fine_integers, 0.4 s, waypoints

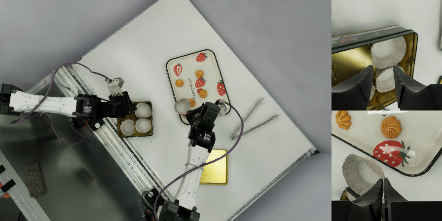R 393 -24 116, 34 37 -86, -4 -91 -40, 2. L 195 165 90, 54 -1 -84, 70 -54 46, 26. Camera 268 -4 957, 5 7 -100, 78 -63 0
39339,-2352,11590,-26942,1549,-4662,224,19519,16469,8997,24369,13261,7124,2595

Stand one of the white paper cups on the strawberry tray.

50667,-10622,9772,-26809,1762,-4547,0,19379,16758,8900,24495,13297,7308,2617
